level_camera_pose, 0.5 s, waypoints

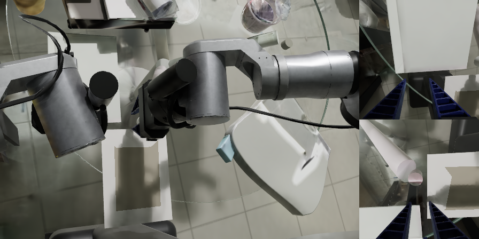R 157 690 156, -9 100 0, 8 0 -100, 34. L 19 688 137, 7 99 15, 99 -8 9, 44. Camera 720, 35 91 22, 93 -36 0
R539673289491600500508500400034 L505672284507599515599492509044

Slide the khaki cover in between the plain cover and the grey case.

R556672268489599500508500400035 L520672265507599515599491509043
